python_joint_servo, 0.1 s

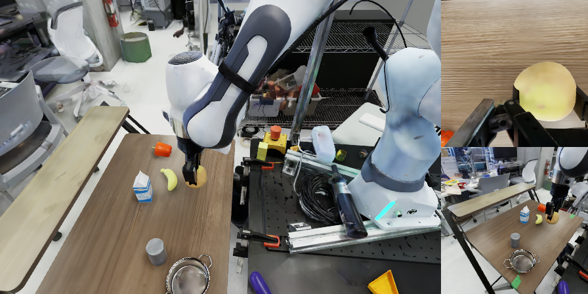R joints 27 18 -25 -138 17 154 -13, 497 7 82, 1 1 -100, -3 100 1, 58. Camera 361 471 626, 10 -73 -67, -99 -13 0
arm.servo_j([0.478, 0.321, -0.432, -2.403, 0.302, 2.695, -0.235])
arm.gripper.move(0.058)

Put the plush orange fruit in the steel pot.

arm.servo_j([0.630, 0.284, -0.423, -2.428, 0.242, 2.684, -0.007])
arm.gripper.move(0.018)
